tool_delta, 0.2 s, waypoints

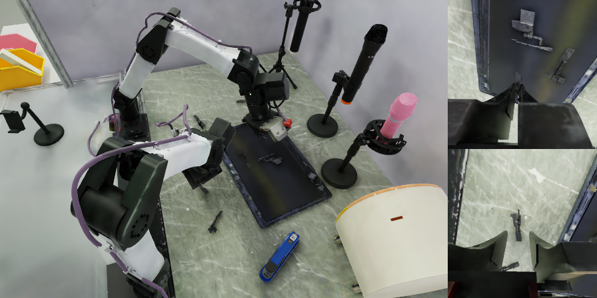R -65 695 428, -30 87 40, 79 -1 61, 44. L 124 674 591, 32 93 -17, -78 16 -60, 9. Camera 741, 1 79 61, 100 -1 0

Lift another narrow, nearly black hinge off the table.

R497493503503499503500 L483513526495494503491
